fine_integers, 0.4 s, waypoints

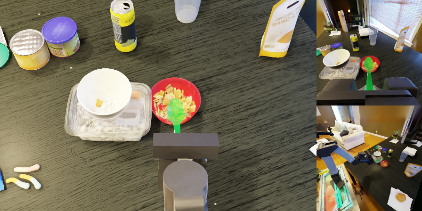R 409 -161 145, 86 -40 -31, -42 -91 -2, 16. Camera 147 -3 788, 49 -22 -84, -42 -91 0
40935,-16078,14520,23063,-5243,16789,1594

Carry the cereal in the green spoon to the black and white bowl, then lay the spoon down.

39149,-15888,6141,22037,-7060,16257,0
